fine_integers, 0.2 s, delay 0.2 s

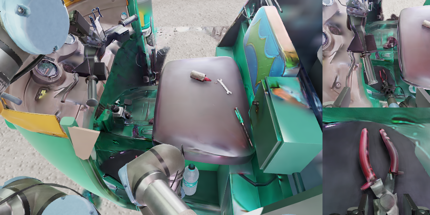R 448 220 -402, 66 12 -74, 18 -98 0, 51. L 372 300 537, 50 1 -87, 0 -100 -1, 87. Camera -122 1 840, 67 10 -74, 9 -99 -5
44846,21953,-40245,-28588,-2555,-11025,5090,37184,30023,53715,-30236,64,-8097,8745

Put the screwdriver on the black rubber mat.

44196,21848,-39343,-28642,-2685,-10936,5034,37184,30024,53715,-30236,64,-8097,8750
